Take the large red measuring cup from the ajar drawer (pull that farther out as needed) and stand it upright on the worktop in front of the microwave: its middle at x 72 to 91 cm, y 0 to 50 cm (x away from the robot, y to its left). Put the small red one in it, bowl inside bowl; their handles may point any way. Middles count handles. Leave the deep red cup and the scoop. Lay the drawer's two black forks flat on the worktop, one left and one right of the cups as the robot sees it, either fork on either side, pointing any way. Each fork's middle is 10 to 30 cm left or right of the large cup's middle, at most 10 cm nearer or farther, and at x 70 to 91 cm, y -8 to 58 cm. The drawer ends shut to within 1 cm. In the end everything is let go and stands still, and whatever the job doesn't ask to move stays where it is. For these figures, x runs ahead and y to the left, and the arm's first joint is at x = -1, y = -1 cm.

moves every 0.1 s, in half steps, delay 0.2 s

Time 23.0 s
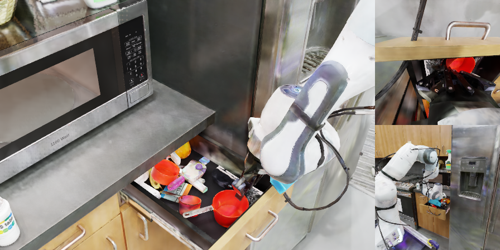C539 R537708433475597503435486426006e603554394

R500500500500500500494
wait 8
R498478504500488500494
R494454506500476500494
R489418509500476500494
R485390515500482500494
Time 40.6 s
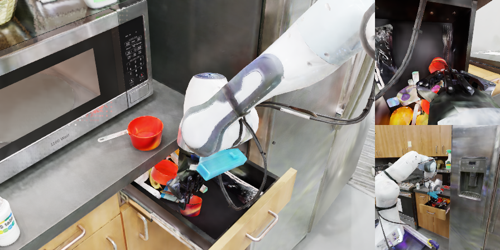C539 R501707423484596476431472433006e588568393

R500496502500500502494
R500496500
hold
hold
hold
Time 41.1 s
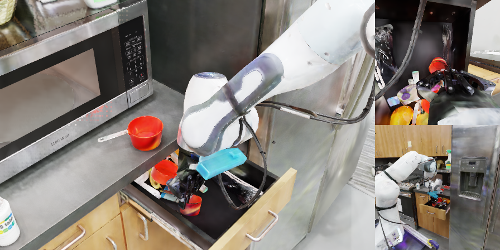C539 R501707423484596476431472433006e588568393

hold
hold
hold
hold
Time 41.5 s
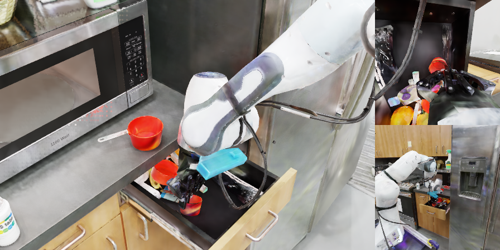C539 R501707423484596476431472434006e588568392

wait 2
R502470498
R504438496
R506402496504500500494
R510378497506502498494
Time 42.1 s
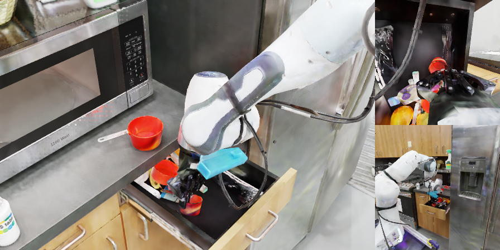C539 R501705423484596476431471433006e589566392

R512360499516502497494
R512350501526506496494
R508346506532508494494
R503346514540510495494
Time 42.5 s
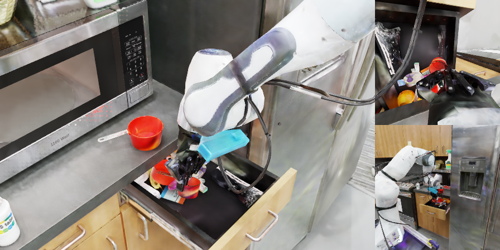C539 R500689425481596481432473432006e592555387

R484360535542510495494
R467376552540510497494
R450414565528508498494
R437450574516508497494
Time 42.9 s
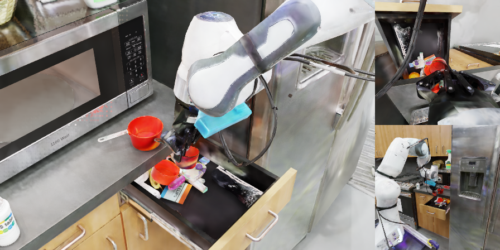C539 R498666427481598498431485430006e595541376

R429476582508506495494
R444498567504506494494
R435510570502504494494
R430516568502504494494
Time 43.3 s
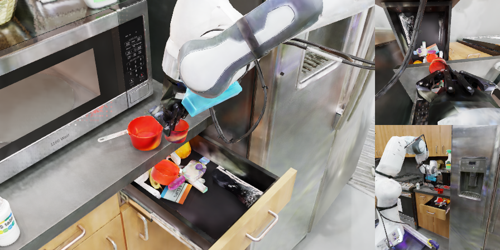C539 R491655435479598506429490430006e594540373

R427516570503504492494
R430516566503502492494
R436516560504502494494
R445516553504502494494
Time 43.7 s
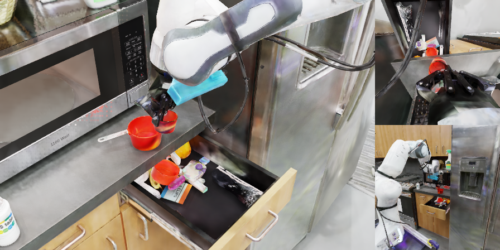C539 R484654442479598506429489431006e590546377

R455516547504502494494
R461514540504502492494
R468514536504500492494
R470512532504500492494
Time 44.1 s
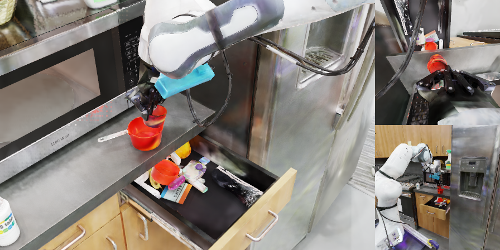C539 R478654448479598506428489431006e586553380

R474514530504500492494
R476514531504500492494
R478514529504500492494
R482514525504500492494
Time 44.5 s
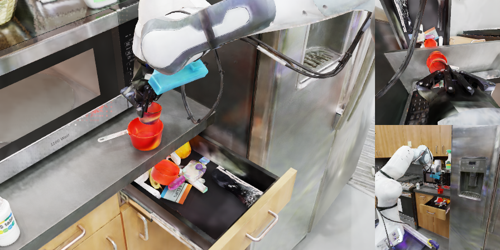C539 R475654450479598506428489431006e583557381

R487514519506500492494
R491514515506500492494
R493514514504500492494
R495514514504500492494
